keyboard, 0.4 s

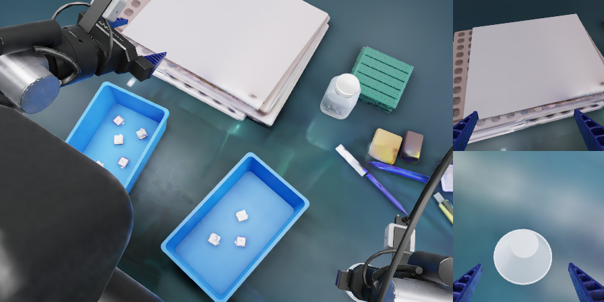R 267 843 29, 5 97 23, 97 0 -22, 92. L -159 732 471, 54 58 60, 74 1 -68, 103. Camera 943, 0 95 32, 100 0 0

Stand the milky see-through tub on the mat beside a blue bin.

R> a1 f8 s4 k1 x1
